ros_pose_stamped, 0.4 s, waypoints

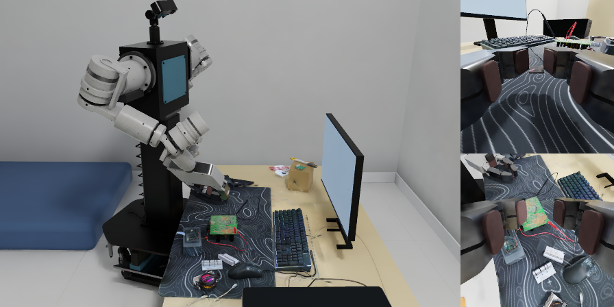R 386 -291 259, 2 75 -67, 100 -6 -3, 50. L 264 95 50, 81 -58 -8, -59 -81 -2, 25. Camera 940 -1678 962, -32 88 -34, 94 34 0
right_pose: {position: {x: 0.3861, y: -0.2915, z: 0.2589}, orientation: {x: -0.669, y: -0.621, z: -0.287, w: 0.290}}
right_gripper: {position: 0.0502}
left_pose: {position: {x: 0.2643, y: 0.0945, z: 0.0503}, orientation: {x: 0.697, y: -0.233, z: 0.647, w: 0.201}}
left_gripper: {position: 0.0253}

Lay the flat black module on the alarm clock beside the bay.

right_pose: {position: {x: 0.3863, y: -0.2913, z: 0.2590}, orientation: {x: -0.669, y: -0.621, z: -0.288, w: 0.290}}
right_gripper: {position: 0.0498}
left_pose: {position: {x: 0.2414, y: -0.0452, z: 0.0756}, orientation: {x: 0.611, y: -0.388, z: 0.592, w: 0.354}}
left_gripper: {position: 0.0250}
